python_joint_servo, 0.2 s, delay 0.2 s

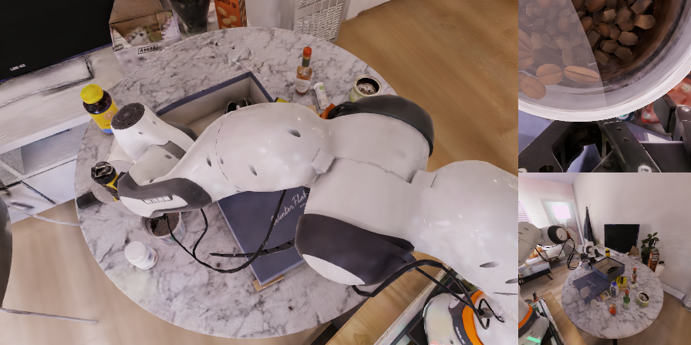R joints 27 57 -6 -78 8 129 97, 643 261 43, -12 -2 -99, 98 16 -12, 42. Camera 240 320 884, 35 -28 -89, -65 -76 -1
arm.servo_j([0.463, 0.994, -0.112, -1.363, 0.140, 2.256, 1.700])
arm.gripper.move(0.042)

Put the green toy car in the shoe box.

arm.servo_j([0.460, 1.012, -0.101, -1.374, 0.153, 2.287, 1.702])
